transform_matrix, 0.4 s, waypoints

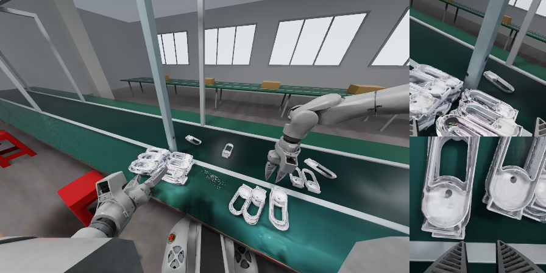R 256 -314 111, 0 0 -100, 35 94 0, 32. L 215 256 207, 94 -2 -35, 10 -95 30, 119. Base. Camera -117 26 611, 84 0 -55, 0 -100 0
right matrix: -0.937 0.348 -0.004 0.256 0.348 0.937 0.004 -0.314 0.005 0.002 -1.000 0.111; gripper: 0.032
left matrix: 0.338 0.097 0.936 0.215 0.317 -0.948 -0.016 0.256 0.886 0.302 -0.352 0.207; gripper: 0.119
base: 0.000 0.000 0.000

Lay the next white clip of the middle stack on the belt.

right matrix: -0.998 0.067 0.000 0.233 0.067 0.998 0.006 -0.272 0.000 0.006 -1.000 0.113; gripper: 0.033
left matrix: 0.338 0.097 0.936 0.215 0.317 -0.948 -0.016 0.256 0.886 0.302 -0.351 0.207; gripper: 0.118
